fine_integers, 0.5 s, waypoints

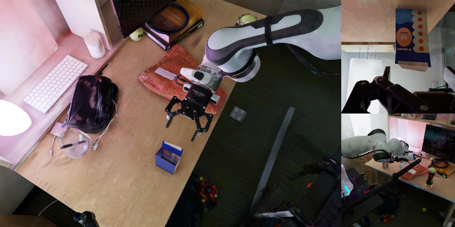R 578 148 139, -26 87 -43, -96 -29 0, 87. Camera 413 351 804, 32 -32 -89, -69 -72 1
57763,14769,13921,-17805,13265,11274,8743

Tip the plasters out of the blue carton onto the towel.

57962,14662,13929,-17773,13215,11263,8780
